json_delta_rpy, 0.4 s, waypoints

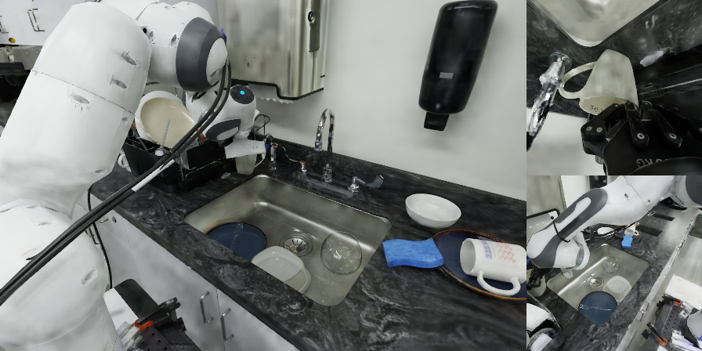R 682 377 92, 37 54 -75, -83 55 -1, 12. Camera 1 -376 507, 66 59 -46, 66 -75 -2

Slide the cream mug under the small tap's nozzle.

{"arm": {"position": {"x": -72.5, "y": -7.2, "z": 21.0}, "rotation": {"roll": -1.1, "pitch": 0.5, "yaw": 2.7}, "grip": 0.00}}
